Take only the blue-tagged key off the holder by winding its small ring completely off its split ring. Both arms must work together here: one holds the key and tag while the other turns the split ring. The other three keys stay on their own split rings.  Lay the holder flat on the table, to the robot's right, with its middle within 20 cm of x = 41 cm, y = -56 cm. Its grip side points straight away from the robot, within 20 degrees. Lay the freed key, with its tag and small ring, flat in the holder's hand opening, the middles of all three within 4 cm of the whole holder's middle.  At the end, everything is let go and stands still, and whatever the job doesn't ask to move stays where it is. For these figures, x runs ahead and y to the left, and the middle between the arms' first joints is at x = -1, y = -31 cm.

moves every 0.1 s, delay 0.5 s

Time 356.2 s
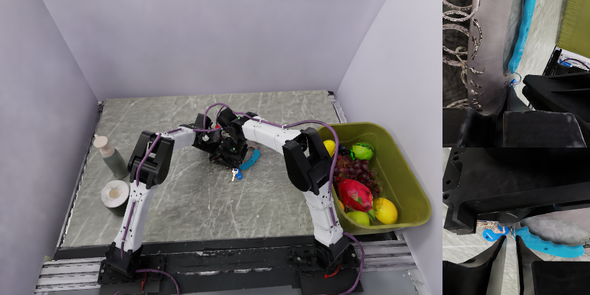C556 R509712376478597508537501593012 L507716377586549486548413488002

hold
hold
R500498501
hold
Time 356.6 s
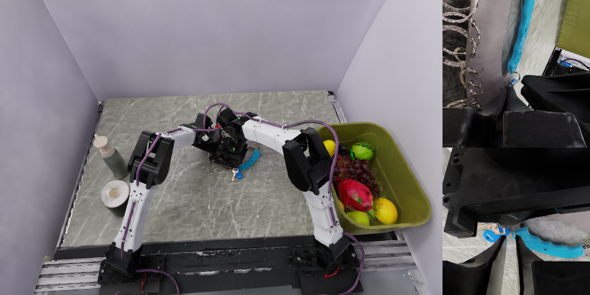C556 R509712377478597508537500593012 L507716377586549486548413488002

R499498500
R499498500
hold
hold
R500498501 L499501500
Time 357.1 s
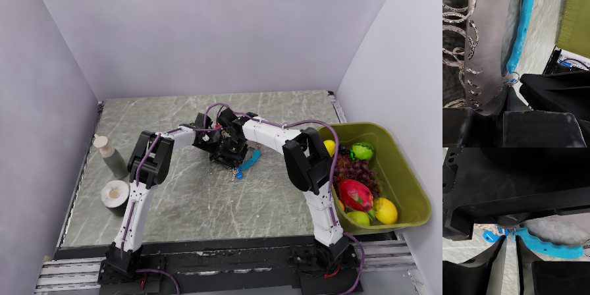C556 R509712377478597508537500593012 L507715377586549486548413487002

R500498502
R500499503 L499501500
R500500504 L499501500
R500501504 L498501500
R499501503 L498502500
R498502503 L499502500
R498503503
R498503503
R498503503
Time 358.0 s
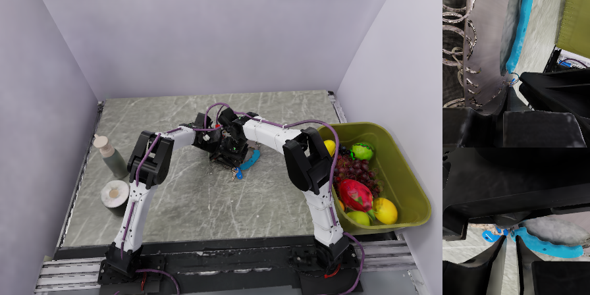C556 R510712377478597508538501593012 L507715377586549486548413488002

R498503503
R498503503
R498503503
R498502503
R498501503
R499500502
hold
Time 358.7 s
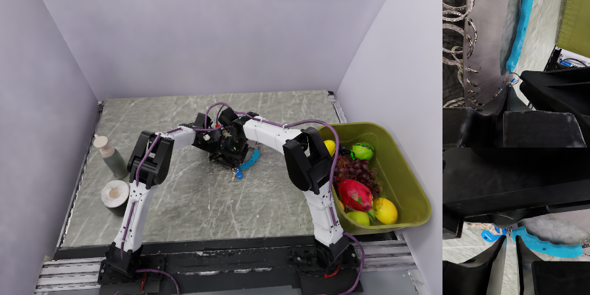C556 R510712377478597508538501593012 L507715377586549486548413487002

hold
hold
hold
R500500499 L500501500500500500504
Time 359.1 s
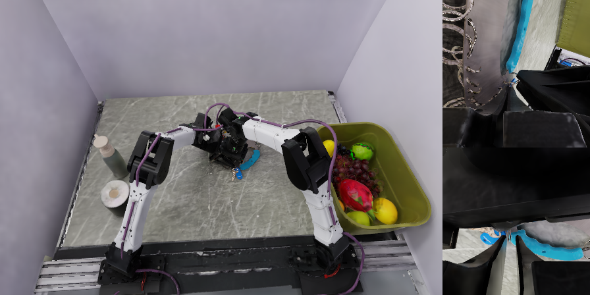C556 R509713378478597508538501593012 L507715377586549486548413487002

R499500498
R499500498
R499501497
R499501497
R499501497
R499501497
R499501497
R499501497
R499501497500499500495
R500501498500499500495
R500501498500500500494
R501500500501500499495
R501499500501500499495
R502499500
R502499500
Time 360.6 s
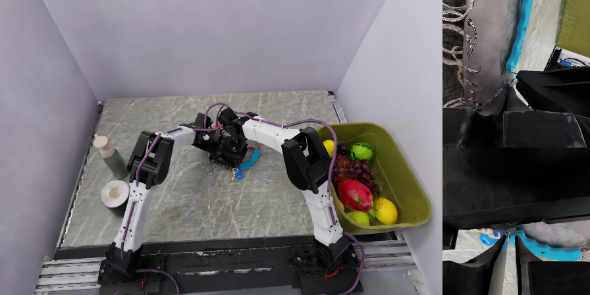C556 R509713378477597508537501593005 L507715377586549486548413487002

R502499500
R502499500500500499504
hold
R502498499503500506500
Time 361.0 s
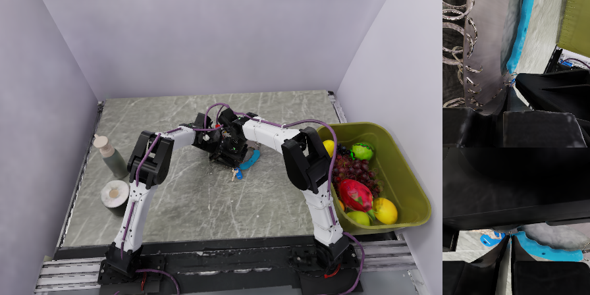C556 R509714378477597508538501593003 L507715377586550486548413487002

R503497499506500512500
R504496498508500518500
R501495500508500522500 L499500501499500501500
R500495502507500524500 L498500502
R499495503507499524500 L497500503
R499495503508499524500 L497500504
R499496502508499523500 L497501503
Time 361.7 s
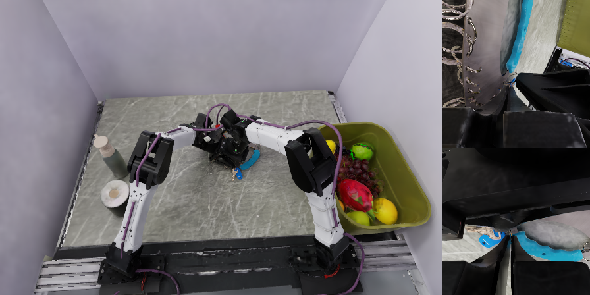C556 R510713377471594515537497593003 L507715376586550486548413487002

R500496501508499523500 L497501503
R500496502508499523500 L497502503501499501500
R500496501507499523500 L497502503
R499496502507500524500 L497501503
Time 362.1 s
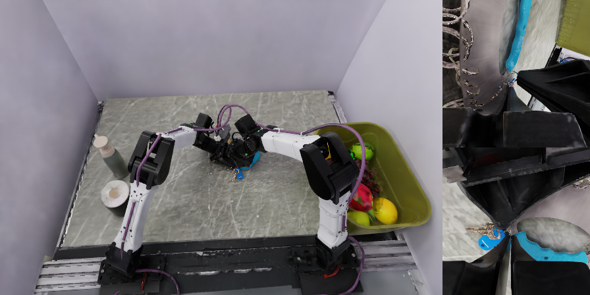C556 R511713377450584521538499593002 L508715376585550485548413487002

R499496501507500524500 L498500503
R498496501507500524500 L499500502
R499496500507499524500
R498496501507499525500 L500500501501500501500
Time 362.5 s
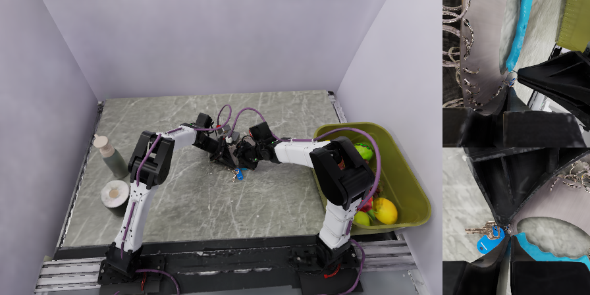C556 R512712376433569528537498593002 L507715376585550485549414488002

R497497501507498525500
R497496501508498526500
R497495501509497525500 L499500501501500502500
R497495500509497525500
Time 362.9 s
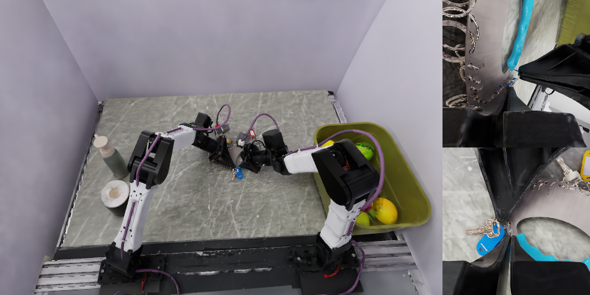C556 R513711376421551534538497592002 L507715376585550485549414488002

R497494499506497519500
R497494498503497512500 L501501497
R497494497500497507500 L501501496
R497495497500497505500 L502500497
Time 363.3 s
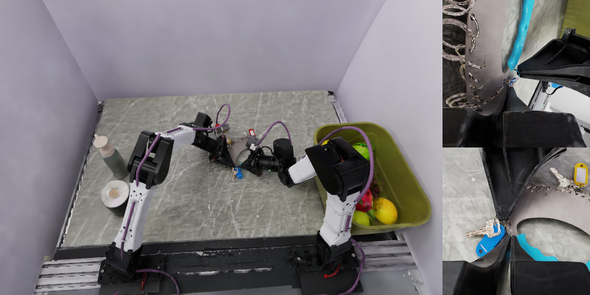C556 R513712377412529538539499592002 L506715377585551486549414487002

R497497497500497504500 L502500497
R498498498500497503500 L502500497
R498499498500497502500 L502500498
R498499498500497501500 L502500498
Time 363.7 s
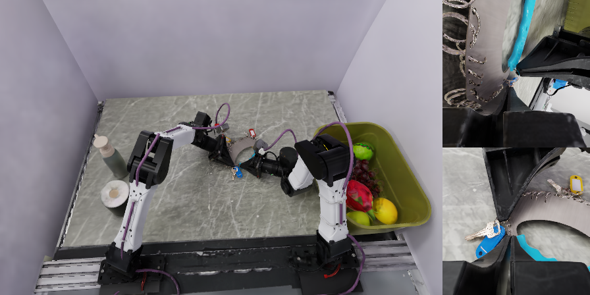C556 R513711377409515539540500592002 L506715378585552487550414487002

R498499499
R498499499
R497499500
R497499500
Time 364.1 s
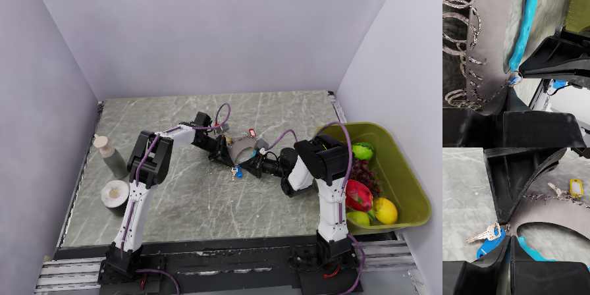C556 R513711377409513539539501592002 L506715377584552486550415487002

R497499500
hold
hold
hold
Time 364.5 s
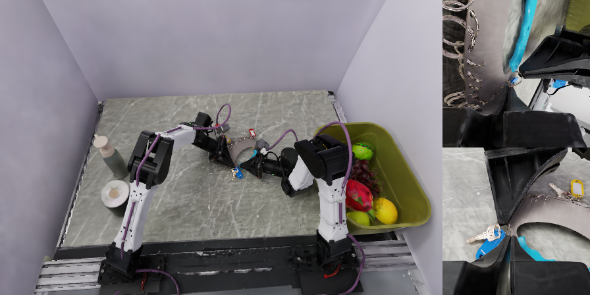C556 R513711376408513538538501592002 L506715377584552486551415487002

hold
hold
hold
hold
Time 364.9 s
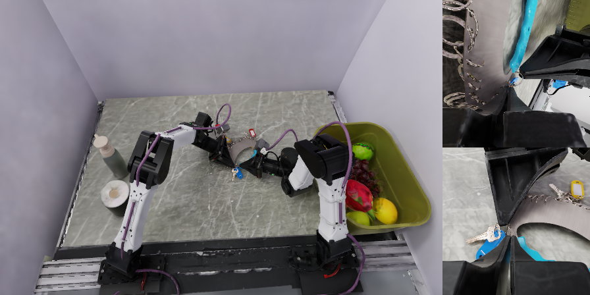C556 R513710377408513537538501593002 L506715377584552486551415487002

hold
hold
hold
hold
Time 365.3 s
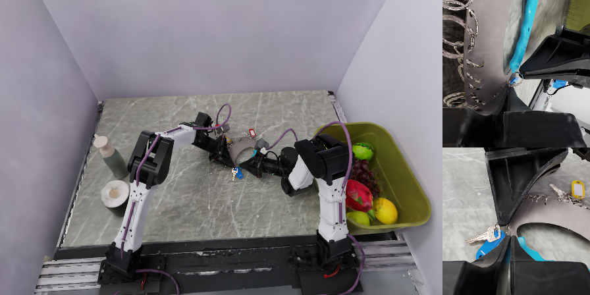C556 R513711377408513537537502593002 L506715377584552486551415487002

R501500501
R501501501 L499499500
hold
R501502501 L499500499
R501502501
R500502501
R500501501501500500514 L499499500
R500500502501500501512 L499498500
R501501502501501500510 L499498500
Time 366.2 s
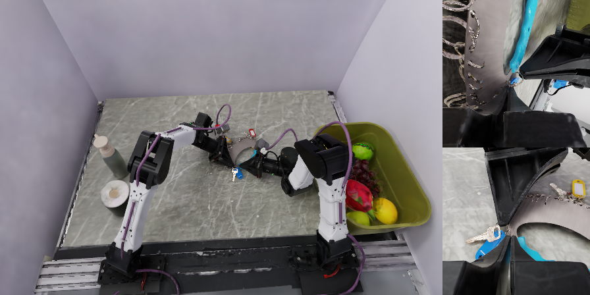C556 R513711376408513537537502593002 L506716377584552486550415487002

R502502503 L499498499
R502504502 L499498499
R502504502 L499498499
R502503502 L499498499
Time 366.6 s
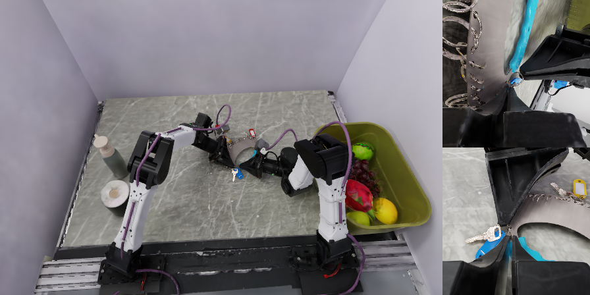C556 R513710376407512535536502593014 L506716377584552486550415486002

R502502502 L499498499
R500501501496501493500
R499500500493501486500
R497497500491500479500 L499499499499500499500
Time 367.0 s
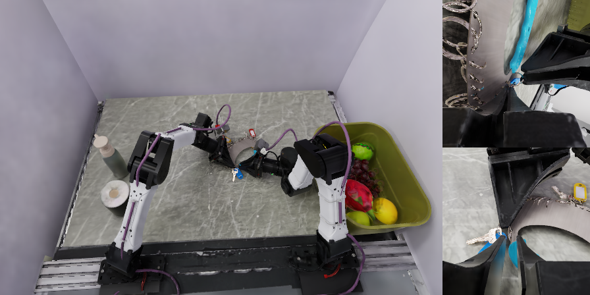C556 R513711376407512535536501593014 L506716377584552486551415486002

R496495500490500475500
R499501498487500473500
R505512493484501471500 L499500499498500498500
R509517489482501470500
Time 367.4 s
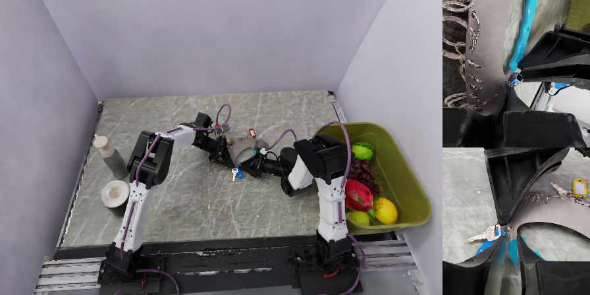C556 R513712376408517536537502593014 L506715377584552487550415486002

R510515487482501469500
R509509487483500470500
R508504488485500470500 L502499499499500497500
R509503488485500471500 L502500499
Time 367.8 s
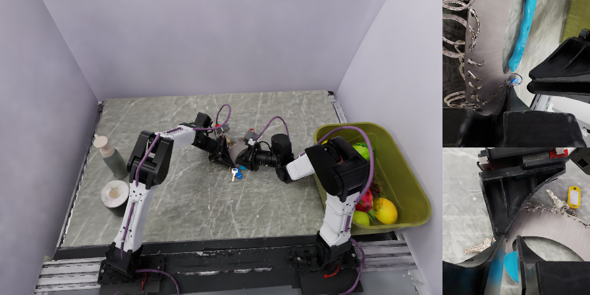C556 R509707380414536536538498593014 L506715377584552487551415486002

R510505487485500470500
R511510486483500470500 L502499501
R513516484482500469500 L501499502
R514516482481500468500
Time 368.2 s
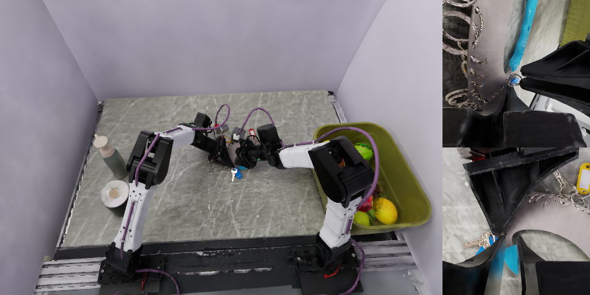C556 R507709380429564530538499592014 L506716376585551486550414487002

R515513482482500469500
R515509482483500469500
R516508482483500469500
R517506481485500476500
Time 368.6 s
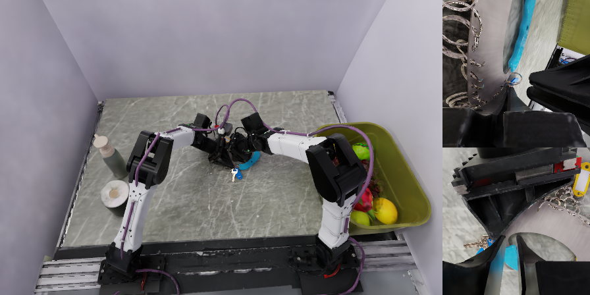C556 R505709382447581524538498592014 L506715376586550486548413487002

R518506481488500483500
R518506477490499489500 L503501498
R513503480492498492500 L503501498
R508502483494497494500 L503501498
